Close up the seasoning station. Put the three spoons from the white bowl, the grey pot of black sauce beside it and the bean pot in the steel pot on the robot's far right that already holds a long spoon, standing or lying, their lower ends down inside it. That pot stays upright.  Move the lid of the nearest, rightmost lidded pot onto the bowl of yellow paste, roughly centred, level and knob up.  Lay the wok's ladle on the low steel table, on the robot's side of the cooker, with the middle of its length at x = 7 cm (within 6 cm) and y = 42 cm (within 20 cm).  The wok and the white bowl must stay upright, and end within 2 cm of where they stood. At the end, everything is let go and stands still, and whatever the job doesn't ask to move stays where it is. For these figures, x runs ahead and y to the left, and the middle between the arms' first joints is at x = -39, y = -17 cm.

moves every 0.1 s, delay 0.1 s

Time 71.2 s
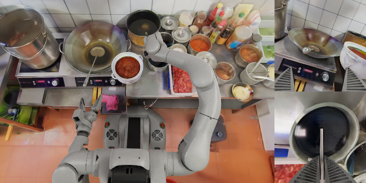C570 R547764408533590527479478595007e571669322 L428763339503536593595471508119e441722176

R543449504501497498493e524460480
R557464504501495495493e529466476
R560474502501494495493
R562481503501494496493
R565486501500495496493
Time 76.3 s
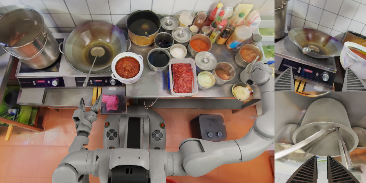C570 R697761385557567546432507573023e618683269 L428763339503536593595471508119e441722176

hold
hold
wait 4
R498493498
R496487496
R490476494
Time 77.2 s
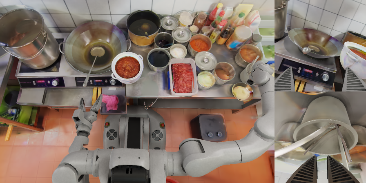C570 R697759384558567547433507573024e618683268 L428763339503536593595471508119e441722176

R486468492
R467471499498499504506
R451479506496499507506
R441487514495498509510
R438493517494497508508
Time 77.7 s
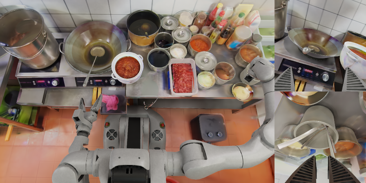C570 R679747385552573544432505573031e618679268 L428763339503536593595471508119e441722176

R437500515492496507510
R437502514492496508507
R437503513493497508507
R437504512493498507505
R436505512493497507500
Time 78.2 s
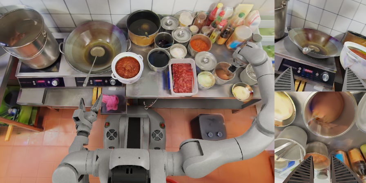C570 R648747392538585537429502570042e614669279 L428763339503536593595471508119e441722176

R436505512493497507500
R438506510493498507500
R437507509493497507500
R446507507494497506500
R453507505495498505500
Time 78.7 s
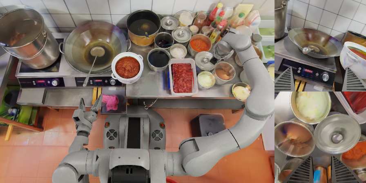C570 R619749397526592529426500568043e608664291 L428763339503536593595471508119e441722176

R466505504496498503500
R476503504497499502500
R486502501
R492502500
R494501500
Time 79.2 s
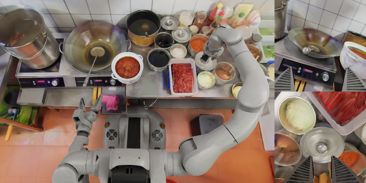C570 R610750399523594526426500567043e604663297 L428763339503536593595471508119e441722176

R494501500
R494501500
R495501500
R497501499
R498500499
hold
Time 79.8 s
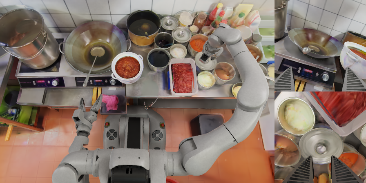C570 R609750399523594525426500567043e604664297 L428763339503536593595471508119e441722176

hold
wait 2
R502509503
R504518506500499501500
R507528508
R508532508
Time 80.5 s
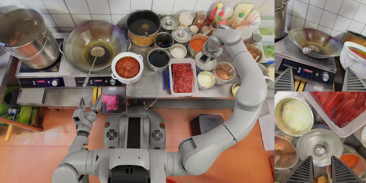C570 R610756401521594526425498566043e603666298 L428763339503536593595471508119e441722176

R507528507
R506522506
R504511504500500499460
R503504501500500499460
R502501501501500499473
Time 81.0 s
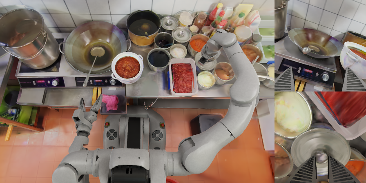C570 R611764403521594525425499566027e602670301 L428763339503536593595471508119e441722176

R502501501501500499473
R502501501500500500473
R502501500
hold
hold
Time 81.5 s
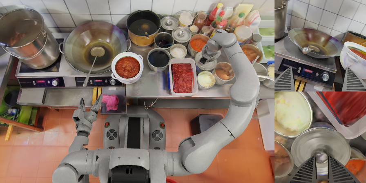C570 R612764403522594526425499566027e602670301 L428763339503536593595471508119e441722176

hold
R500490500
R500480500
R509466493501505500490
R517458487501509500490
R536471473501518500490
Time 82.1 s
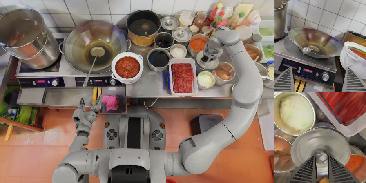C570 R614754399522594524429499570027e605668297 L428763339503536593595471508119e441722176

R550489460501525499490
R553498454501527500490
R551497455501527501490
R552498454501527501490
R552499454501528501490e512499473
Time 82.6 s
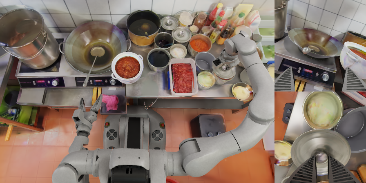C570 R638752377531594511466500594027e612667284 L428763339503536593595471508119e441722176

R553499454501528500490e509497476
R552493457502527499490
R551498457502528500490
R552503456501529500490
R537520471501519500490
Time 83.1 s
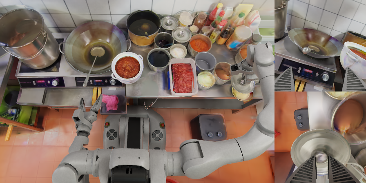C570 R663755354532595496513500599027e616669275 L428763339503536593595471508119e441722176

R524532487500508499490
R512534493
R507527495
R503513500
R502504499
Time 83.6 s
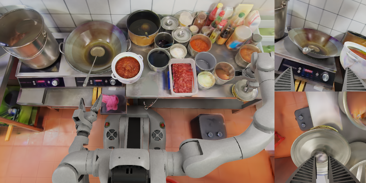C570 R669767350533594493520500598027e617672275 L428763339503536593595471508119e441722176

R502499501
R502499501
R502498501
R502498501
R501499501
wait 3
R500507501
R499515502
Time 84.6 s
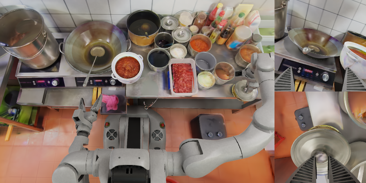C570 R669767351533594494520499598027e617673275 L428763339503536593595471508119e441722176

R499519501
R500518500
R500511499500500500518
R500504498500500500518
R500501498500500500517
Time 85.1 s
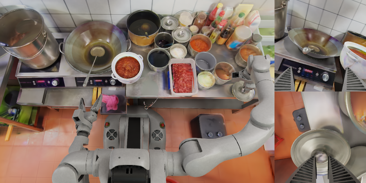C570 R669773352533594494520499598034e616675277 L428763339503536593595471508119e441722176

R502500498500500500505
R502501498
R502501498
R501501498
R501501498
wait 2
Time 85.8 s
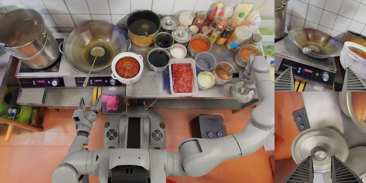C570 R669774351533594494520499598043e616674276 L428763339503536593595471508119e441722176

hold
R499492500500500500506
R498485500500500500506
R497472500500500500513
R496463500500500500511
R495461502500500500514
R495463502500500500510
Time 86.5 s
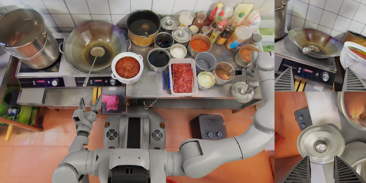C570 R667761351532594494520499598060e617671275 L428763339503536593595471508119e441722176

R497472501500500500509
R499480501501500500505
R498490501
R497495501
R497499500
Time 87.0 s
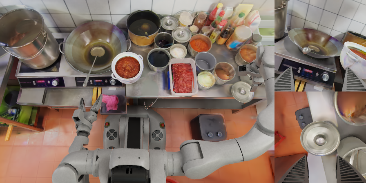C570 R667752351533594495520498598068e616667274 L428763339503536593595471508119e441722176

R497500499
R497500499
R497500499
hold
hold
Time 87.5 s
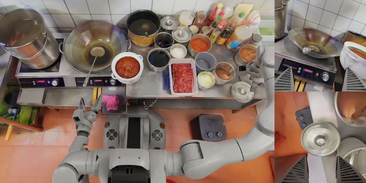C570 R666752351533594495520499598068e616667274 L428763339503536593595471508119e440722176

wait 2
L497492503502502500500
L495485505504503499500
L491470511507506498500e478511504
L487459515510508497500e467516508
L487454528514511498500
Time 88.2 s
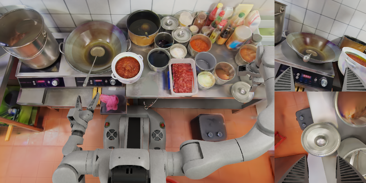C570 R666752351532594494520499598068e616667274 L424752343511528595595469498119e433727181

L484457538516513497500
L486472542505510498482e441548551
L490487541493506500482e433543564
L498499543488506502475
L497503546488506502483
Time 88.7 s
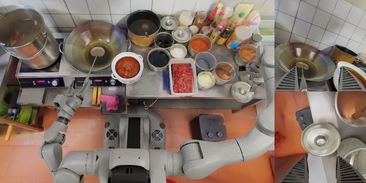C570 R666752351533594494520499598068e616667274 L418744361525527593592464485090e408743204

L493505550488505502473e437508590
L491507553488505503483e436487583
L489514550486505503472
L487516547486504503481
L486516539483501500488e452447556
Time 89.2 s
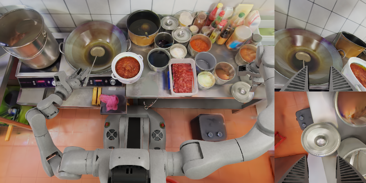C570 R666752351533594494520499598068e616667274 L416753385532550580592462486039e382740243

L486515530480497497500e453431546
L477517524479494498500
L478516521480494498500
L480511518483495497500e485435539
L480505517486495498500e491441535
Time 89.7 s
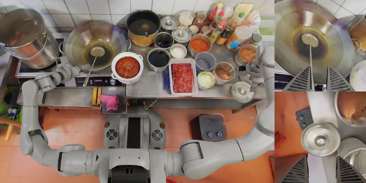C570 R666752351533594494520499598068e616667274 L415767393535574557589454505038e369715268

L478503516488495499494
L483498518490495498494
L492498515491497497500
L496498513492498497500e508480531
L498497510495499498500e505479522
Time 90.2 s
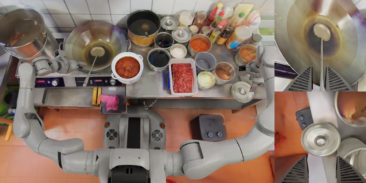C570 R666752351533594494520499598068e616667274 L409775397534585540587455522031e370701284

L494490511498498499500
L498493506
L501497503
hold
hold
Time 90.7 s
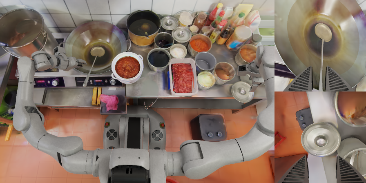C570 R666752351532594494520499598068e616667274 L408772400534585539586455524031e372697290

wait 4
L504506502501501500500
L508513504501502499500
L513523507501503500500
L517529510502504500500e506505509
L518529511502503499500e506503510
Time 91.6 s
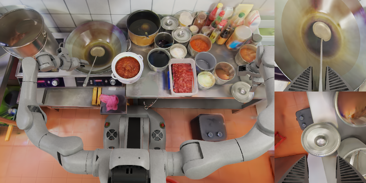C570 R666752351532594494520499598068e616667274 L413782402537585538587454519031e373700292

L509521514
L508519515
L510522513
L509518512
L507513510
